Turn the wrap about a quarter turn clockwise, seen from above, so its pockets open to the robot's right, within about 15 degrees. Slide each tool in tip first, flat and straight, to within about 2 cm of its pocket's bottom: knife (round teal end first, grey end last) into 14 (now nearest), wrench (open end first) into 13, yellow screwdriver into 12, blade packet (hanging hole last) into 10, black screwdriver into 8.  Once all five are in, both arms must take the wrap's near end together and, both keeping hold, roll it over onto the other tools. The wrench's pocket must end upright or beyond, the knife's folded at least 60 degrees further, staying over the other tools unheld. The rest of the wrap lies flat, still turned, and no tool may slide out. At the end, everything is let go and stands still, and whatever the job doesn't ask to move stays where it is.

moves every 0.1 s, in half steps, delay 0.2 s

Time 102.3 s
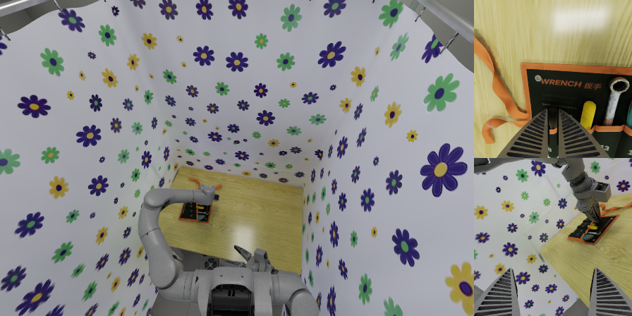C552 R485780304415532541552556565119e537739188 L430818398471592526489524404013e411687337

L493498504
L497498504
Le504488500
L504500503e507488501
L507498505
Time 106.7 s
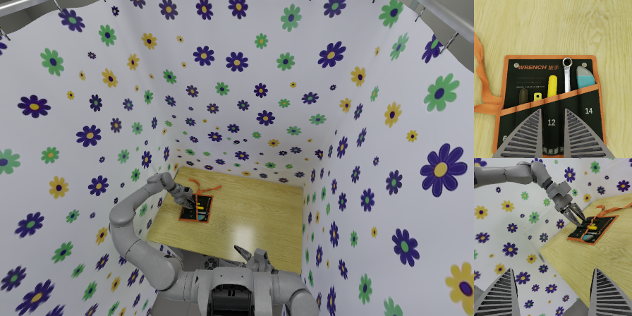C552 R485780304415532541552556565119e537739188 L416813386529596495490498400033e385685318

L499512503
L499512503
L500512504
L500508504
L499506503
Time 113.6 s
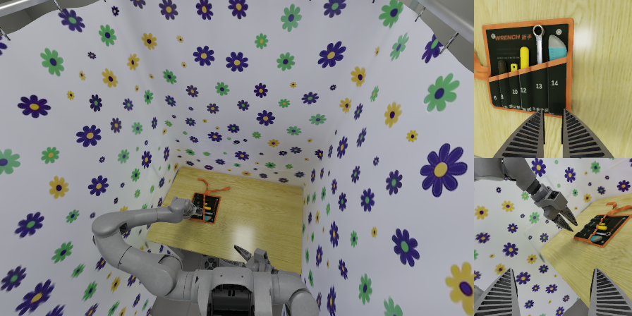C552 R485779304414531541552556565119e537740189 L418806369489596525484523404028e378676306

R455468534514490511500e503560541
R443458538519486511500e504570552
R434450538521482510500e506578564
R429442536522480509500e508582577
R423440530526478507500e507580589
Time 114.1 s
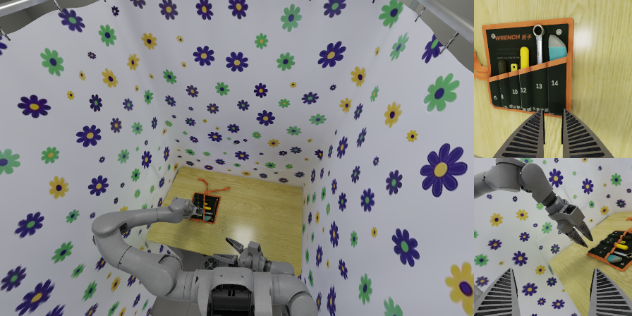C552 R473771312409519536541551575119e537752198 L418806369489596525484523404028e378676306

R420438523528474506500e508578599
R420440514528470502500e510578614
R420446507530470498500e511570624
R420452498531470495500e514560630
R426464491530468489500e516548638
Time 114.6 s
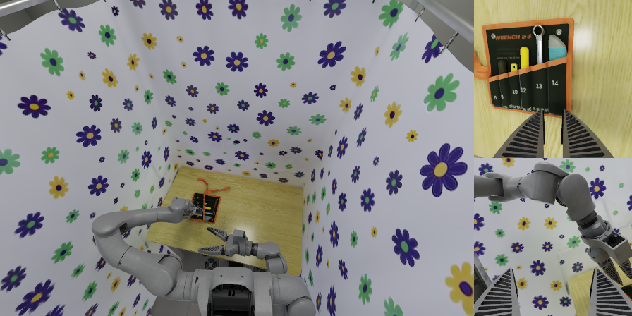C552 R452755316402507517519535592119e539770221 L418806369489596525484523404028e378676306

R434478489532470484500e515538645
R442490487533472481500e518524641
R451504487532474479500e519512639
R461516493532478475500e520500636
R470528502531482473500e520490631
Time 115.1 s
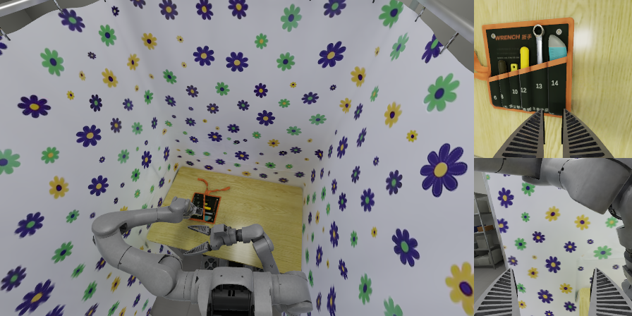C552 R434748311402517493495509599119e542780254 L418806369489596525484523404028e378676306

R479534508529484474500e519482622
R488540517528488472500e519474612
R496540522525490474500e515470600
R501536529522494478500e515468587
R505532531520496478500e515470573
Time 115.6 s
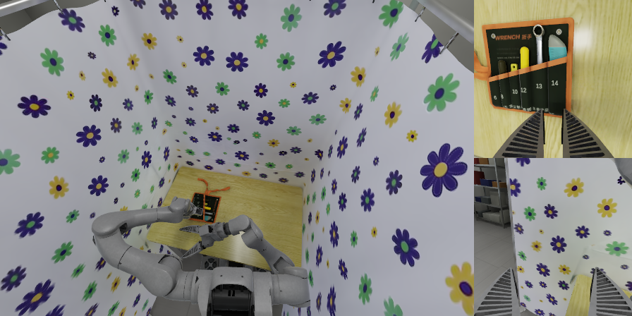C552 R427756310410541485478488597119e547777282 L418806369489596525484523404028e378676306

R506526530516498483500e510472560
R505520522512500487500e510478542
R505514513507500492500e505488524
R504506507e503494510
R502504504
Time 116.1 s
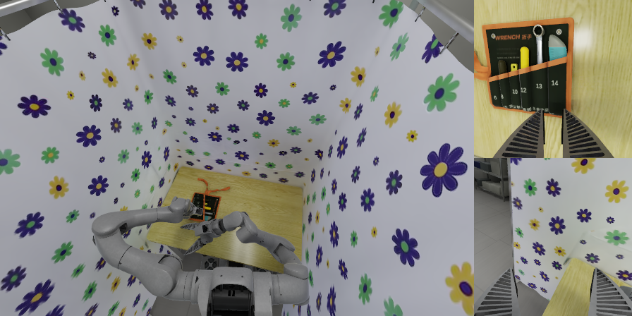C552 R427762315417555489473479594119e549771297 L418806369489596525484523404028e378676306

hold
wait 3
R496500502503500501500e499498503
R488496504513496500500e498494510
R478492505526490498500e496486522
R468486507539486498500e492478533
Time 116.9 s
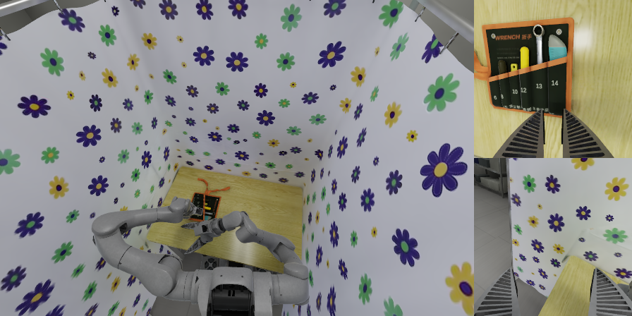C552 R427763316418556490473476593119e550770299 L418806369489596525484523404028e378676306

R460482509553480498500e492472542
R454482506563474497500e494464550
R452486502573470494500e496456558
R452490498581466492500e496446563
R456500493589460491500e498438566
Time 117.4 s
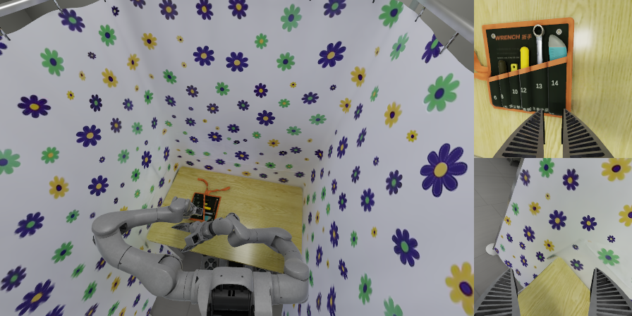C552 R418762317421561502457442569119e548764308 L418806369489596525484523404028e378676306

R463512489594454486500e500430567
R475530490598452482500e500422567
R491546496600448476500e503416563
R510562506602446471500e506408560
R528576524602446466500e508402556
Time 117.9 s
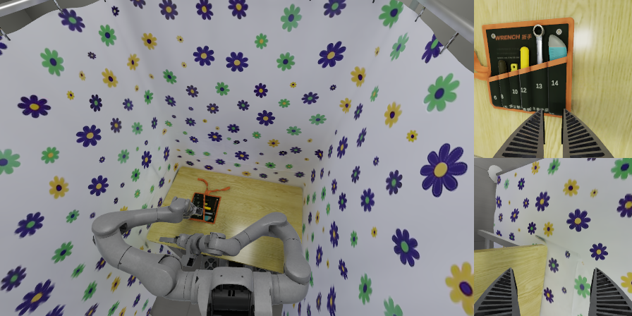C552 R410769313424561523436424489119e549748323 L418806369489596525484523404028e378676306

R547586544597448462500e510398551
R564584564594450459500e511396544
R578578584590452457500e513396534
R589566601583456456500e512398528
R595552611577462457500e510404520
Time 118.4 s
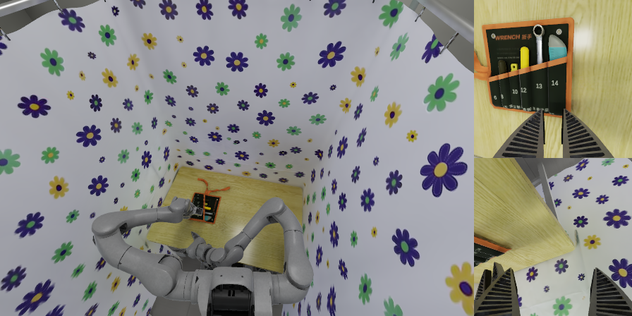C552 R422792322429558541445491417119e551725335 L418806369489596525484523404028e378676306

R593534612569468458500e509412513
R585518605557474462500e506424508
R571508592545480470500e506436504
R553502569533484477500e505452502
R532498540520490486500e503472501
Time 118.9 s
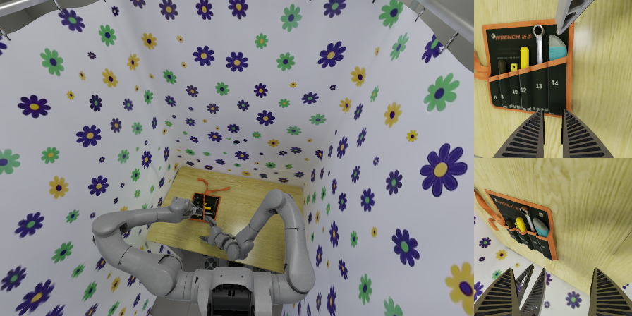C552 R446804349435553555479557420119e554704339 L418806369489596525484523404028e378676306

R513498516508496494500e500488500
hold
hold
hold
hold
